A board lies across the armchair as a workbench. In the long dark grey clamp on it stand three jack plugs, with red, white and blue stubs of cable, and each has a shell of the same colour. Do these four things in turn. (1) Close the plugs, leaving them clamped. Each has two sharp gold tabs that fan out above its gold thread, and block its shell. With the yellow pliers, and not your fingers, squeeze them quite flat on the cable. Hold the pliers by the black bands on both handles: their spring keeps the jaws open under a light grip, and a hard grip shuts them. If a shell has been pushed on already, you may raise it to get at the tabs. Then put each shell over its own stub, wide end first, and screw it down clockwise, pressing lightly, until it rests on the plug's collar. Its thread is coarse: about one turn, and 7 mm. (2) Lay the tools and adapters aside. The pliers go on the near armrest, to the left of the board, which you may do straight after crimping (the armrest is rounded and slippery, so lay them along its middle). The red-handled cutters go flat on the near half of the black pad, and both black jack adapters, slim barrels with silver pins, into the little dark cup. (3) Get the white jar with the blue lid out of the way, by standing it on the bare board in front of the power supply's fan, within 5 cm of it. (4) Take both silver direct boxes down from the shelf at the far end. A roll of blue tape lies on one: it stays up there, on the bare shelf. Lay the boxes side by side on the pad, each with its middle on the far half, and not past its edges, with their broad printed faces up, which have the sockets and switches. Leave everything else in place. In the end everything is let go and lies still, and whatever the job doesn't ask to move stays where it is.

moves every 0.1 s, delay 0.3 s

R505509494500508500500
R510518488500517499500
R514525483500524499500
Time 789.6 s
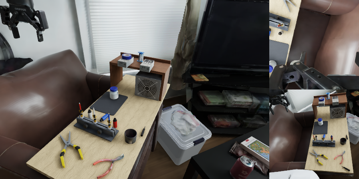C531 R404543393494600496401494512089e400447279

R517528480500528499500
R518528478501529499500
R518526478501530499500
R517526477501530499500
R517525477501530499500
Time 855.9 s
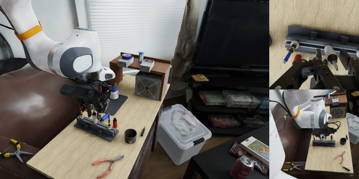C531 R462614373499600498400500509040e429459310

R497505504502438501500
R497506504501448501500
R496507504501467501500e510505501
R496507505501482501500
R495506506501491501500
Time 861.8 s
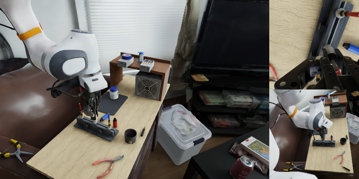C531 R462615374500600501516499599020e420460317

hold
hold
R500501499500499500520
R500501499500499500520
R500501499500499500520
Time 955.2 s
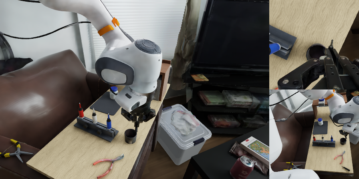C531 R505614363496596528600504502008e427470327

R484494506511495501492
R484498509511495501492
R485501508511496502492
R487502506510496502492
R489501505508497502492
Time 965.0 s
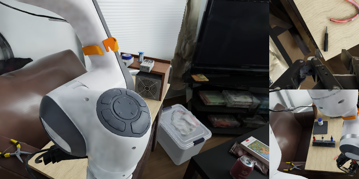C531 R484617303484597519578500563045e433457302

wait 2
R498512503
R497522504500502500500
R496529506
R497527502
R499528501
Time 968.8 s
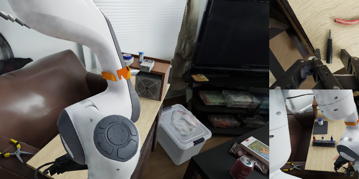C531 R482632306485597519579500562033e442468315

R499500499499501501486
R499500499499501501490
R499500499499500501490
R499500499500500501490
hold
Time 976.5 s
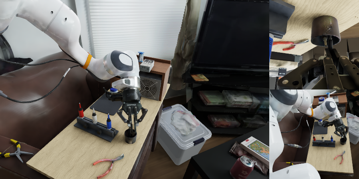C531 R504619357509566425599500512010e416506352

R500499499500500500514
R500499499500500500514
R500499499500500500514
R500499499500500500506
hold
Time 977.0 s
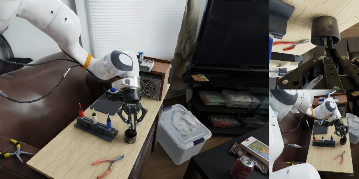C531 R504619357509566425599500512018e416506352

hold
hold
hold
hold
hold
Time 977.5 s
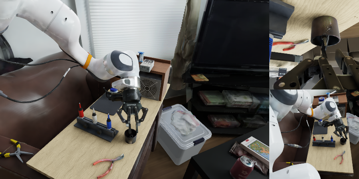C531 R504619357509566425599500512024e416505352

hold
R498484497502502499521
R496468494503505498521
R493467491508511496519
R488471489512516495510
R482482487515520495500
R480490485517521494500
R479495484517522493500
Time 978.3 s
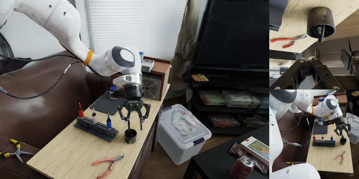C531 R505612356506569428600495504045e416500350

R478497484517522493500
R477497484517522493500
R478496485518522492500
R478495485518522492500
R477495485518523493500
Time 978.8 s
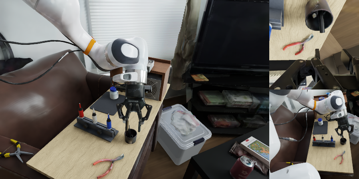C531 R502611351496582443596488476045e415488345

R477495485518523493500
R478495486518523493500
R478495486518522493500e483468475
R478494486518522493500e482470475
R479494486518522492500
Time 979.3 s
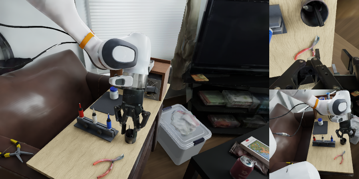C531 R498611345493592463584486448045e413478339

R480495487518522492500
R480497488518523492500
R481497489518523493500e493474472
R484502492514517495500e495483482
R487506494510511497500
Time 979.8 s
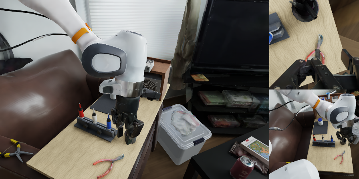C531 R494611340496599484565491425045e409470332

R491509496507505498500
R494510498505503498500
R496510499504501499500
R499509498503501499500
R501508497503501499500
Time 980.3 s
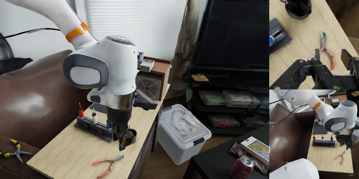C531 R490613338499600497551498414045e409466328

R502509496503501498500
R502507496
R502505496
R502503497
R502502497
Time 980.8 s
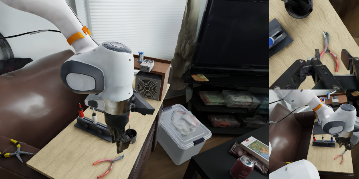C531 R489616338499600500548500413045e411467328

R502502497
R502501497
R501501498
hold
hold
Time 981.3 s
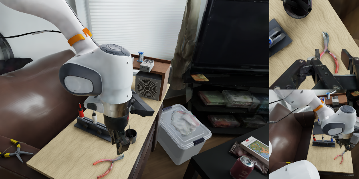C531 R489617337500600501549500413045e411467329

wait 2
R500512501
R500521501
R501527500
R504522500
R506520501
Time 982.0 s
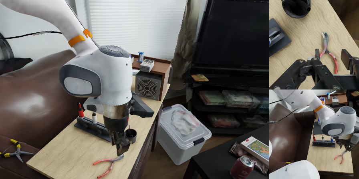C531 R489619337500600501549501413045e412469330

R507517503
R506516504
R506514504
R506512503
R506511503
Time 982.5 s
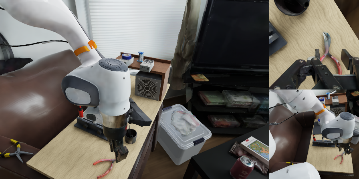C531 R488627336500600500549500413045e415474335

R505510503
R505510504
R505508504
R505505504
R506503504
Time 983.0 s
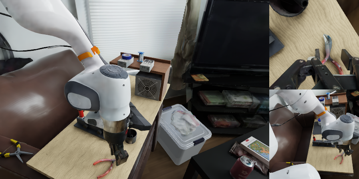C531 R488631336500600500549500413045e416477337

R505501504
R505500504
R504500503
R503500502
hold
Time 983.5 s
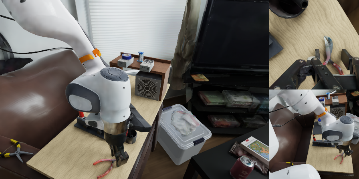C531 R489632336500600500549500413045e417478338

hold
hold
hold
R499500500500499501460
R499500500500499500460
R499500500500499500460
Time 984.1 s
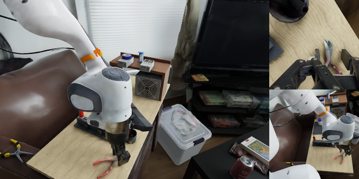C531 R490632337500600500549500413045e417479338

R499500500500500500467
R499500500500500500477
R499500500500500500486
R499500500500500500486
R499500500500500500486
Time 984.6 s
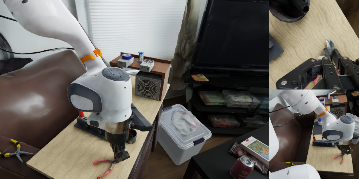C531 R490632337500600500550500413014e417478338

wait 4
R499477500500497500490
R499455500500494500490
R498436500500486501490
R492426502501481502490
R484424503502478504490
R479427501503477505490
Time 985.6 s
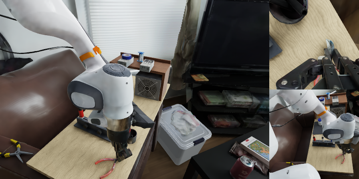C531 R494625336503600498556496417014e414474334

R475434504503476506490
R471443508503476507490
R466461521502476508490
R463476531501476507490
R469489525500482506490
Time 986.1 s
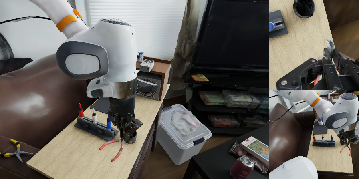C531 R495598338506600498580494440014e406459318

R473495527499482504490
R476498530499481504490
R479499531499482504490
R479498537499481503490
R480498539498480503490
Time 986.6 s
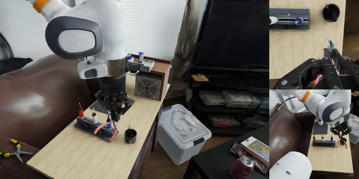C531 R486592349503600501592498462014e403453307

R482497535498482503490
R483497535497481503490
R484497535497480502490
R486498532497482502490
R486499533496481501490
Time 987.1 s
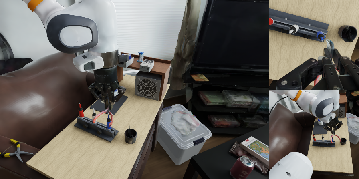C531 R478592365502600503599499485014e402454309

R486500534496481501490
R487500532496482501490
R487501534496482501490
R486501537496481501490
R487501535496483501490
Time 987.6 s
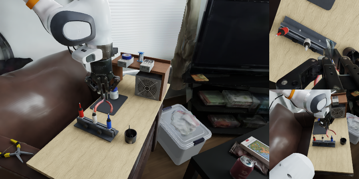C531 R472591380501600503600499509014e401457314

R486502537496482501490
R486502538496481501490
R487502535497483501490
R487502537497482501490
R486502539497481501490
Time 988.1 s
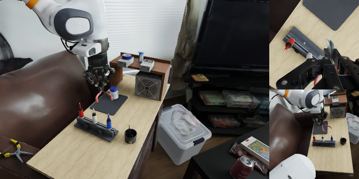C531 R466591395501600503594498533014e399460320

R487502536497483501490
R488510535497481501490
R489518534496478501490
R493532524496476501490
R497543515496476501490
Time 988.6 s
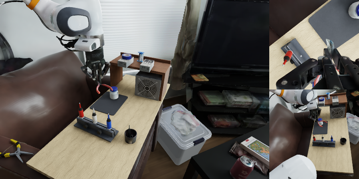C531 R460591409501600503584497555014e397466326

R501541507496481500490
R505543504498482499490
R505544504499482499490
R504541504499483499490
R504541504499485499490
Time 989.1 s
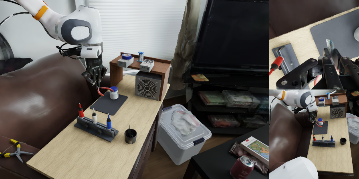C531 R457604414499600500565500576014e398473335

R504538505500487499490
R504535505500489500490e512521516
R504527505500491500490
R504522504500494500490
R504518505500497499490
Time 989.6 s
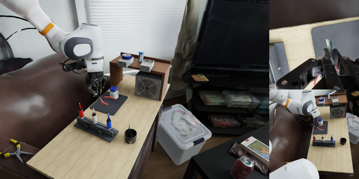C531 R457619414500600500550500587014e401480341

R502515505
R501514504
R501513504
R502512503
R503511503
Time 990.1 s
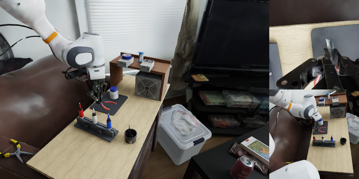C531 R457626415500600500546500589014e403485344

R503511503
R503508503
R503506503
R503503504
R502502504
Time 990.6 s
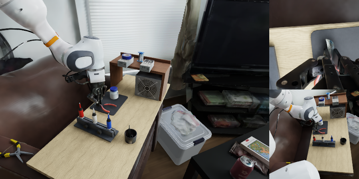C531 R457630415500600500546500589014e403487345

R502501503
R502502503
R502502502
R501502501
hold
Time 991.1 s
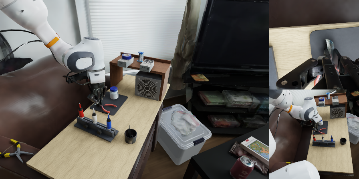C531 R457630415500600500546500589014e403488346

hold
hold
hold
hold
R500499500500500500521
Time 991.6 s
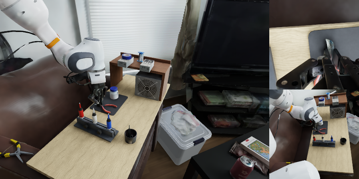C531 R458631416500600500546500589014e404488346

R500499500500500500521
R500499500500500500521
R500499499500500500514
hold
hold
hold
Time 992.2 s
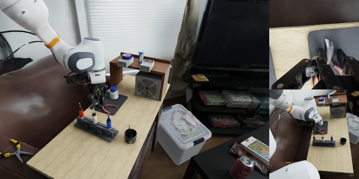C531 R458631416500600500545500589035e404488346

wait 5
R500480499500498500500
R500461499500496499500
R500455498500489498500
R497456495499483496500
R494465492498478496500
R494473491498476495500
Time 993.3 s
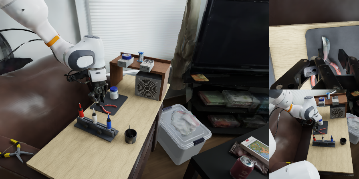C531 R460625418502600502542497591035e403486344

R498480495498475494540
R503484499499475493540
R507488504500474492540
R510491508500474492532
R510494511500474492523
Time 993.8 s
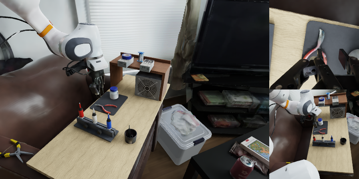C531 R459615419507600504513495599046e403479340

R511495513500474492514
R511496516500474493505
R513497518500474493500
R514497519500474493500
R515498521500474493500
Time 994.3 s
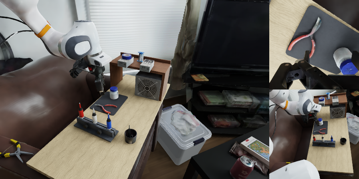C531 R463612423515598509480494598078e403478339

R511500516500482495500
R511501515500483495500
R510502515499484495500
R510503515499484495500
R508504512499488496500
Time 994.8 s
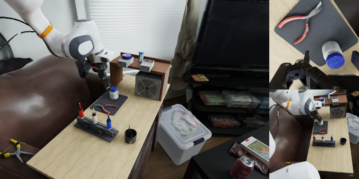C531 R468610429518597515453495588078e407479340

R508505512500490496500
R508505511500490496500
R508505512500489496500
R508505512499488496500
R508504512499489496500
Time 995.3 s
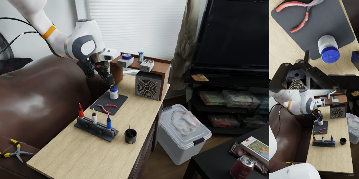C531 R470609432520596518440497580078e409479340

R506505510499492497500
R504505507500496498500
R503506506
R502506505
R502506504
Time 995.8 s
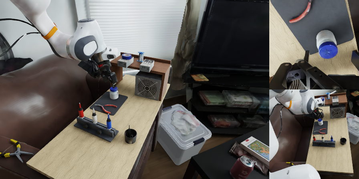C531 R471609434520596520432499573078e411480340

R502506504
R502505504
R502504503
R502502502
hold
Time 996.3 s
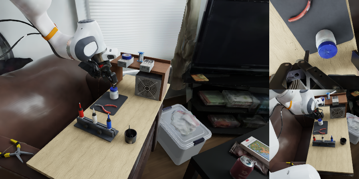C531 R472610435521596520431499573078e411481341

hold
hold
hold
R499499499
R499499499
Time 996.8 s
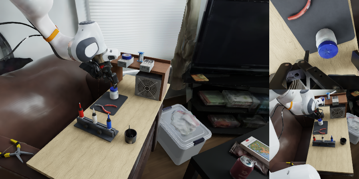C531 R472611436521596521431500572078e412483342

R499499499
R499499499
R499499499
R499499499
R501511501
R503520503
R505526505
R507523506
R507522508
R507519509
R506518509
R505516508
R505515507
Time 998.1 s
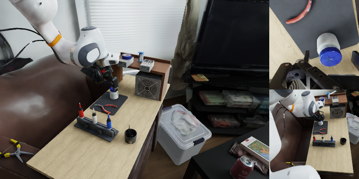C531 R473618436521596520431500572078e413486344

R505514507
R505513507
R504513507
R504510506
R503508506
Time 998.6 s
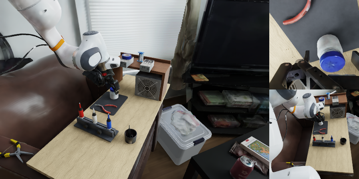C531 R474622437521596520431500572078e415490346

R502505505
R502504505
R501503504
R501504503
R501504503
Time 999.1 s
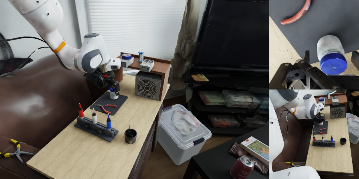C531 R475624438521596520431501572078e415492347

R501503502
R500502502
hold
hold
hold
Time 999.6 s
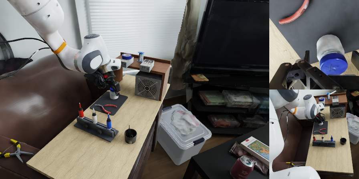C531 R475625439521596520431500573078e415493348

hold
hold
hold
hold
hold
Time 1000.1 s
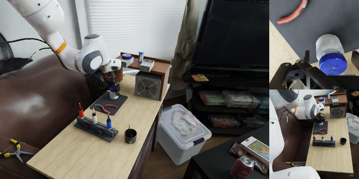C531 R475625439521596521432500573078e415493348

hold
R500499499499499500460
R500499499499499500460
R500499499499500500460
R500499499500500500460
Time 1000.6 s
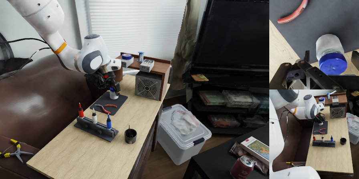C531 R475625439521596521431500572076e415493348

R500499499500500500460
R500499499500500500460
R500499499500500500460
R500499499500500500460
hold
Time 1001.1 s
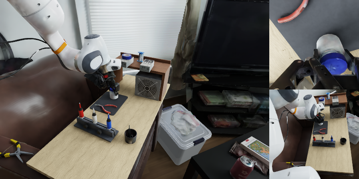C531 R475625439521596521431500572050e416493348

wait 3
R509484497500498500490
R518469495500495500490
R532469493499492500490
R541475489499490501490
R542486486498489502490
R543494487498488502490
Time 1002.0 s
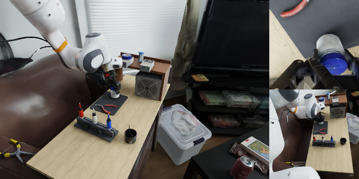C531 R480620440522595522428500569050e418492346

R543498489498487501490
R541498493498486501490
R542498495498486501490
R543499496498486501490
R543501497498487501490
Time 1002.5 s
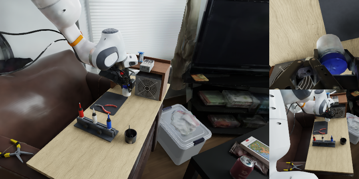C531 R497616434518595525419500559050e430489341

R541508498498487500490
R537514500499489500490
R531518502499490500490
R523518503499492500490
R515520504498494501490
